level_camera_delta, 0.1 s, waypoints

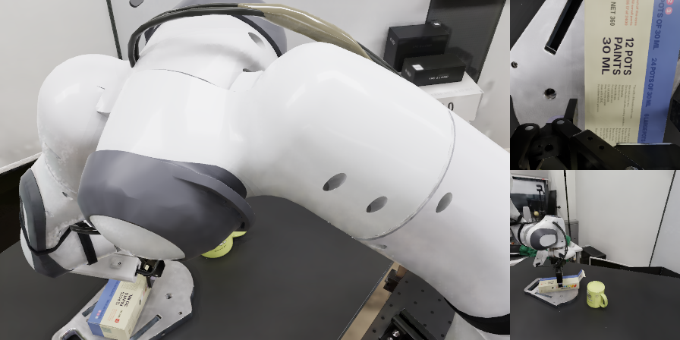R -246 796 562, 0 100 0, -98 0 19, 88. Camera 851, 0 67 74, 100 0 0

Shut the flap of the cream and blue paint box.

R501459501500502500501
